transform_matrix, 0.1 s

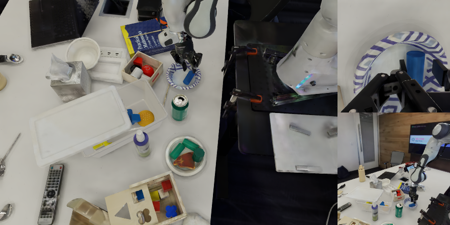R 370 -97 48, -25 17 -95, -87 39 30, 43. Camera 410 547 894, 3 -45 -89, -100 -8 0
matrix: -0.426 -0.869 -0.254 0.370 -0.903 0.392 0.173 -0.097 -0.051 0.303 -0.952 0.048; gripper: 0.043

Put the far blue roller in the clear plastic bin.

matrix: -0.426 -0.871 -0.247 0.371 -0.901 0.383 0.203 -0.085 -0.083 0.309 -0.947 0.036; gripper: 0.044
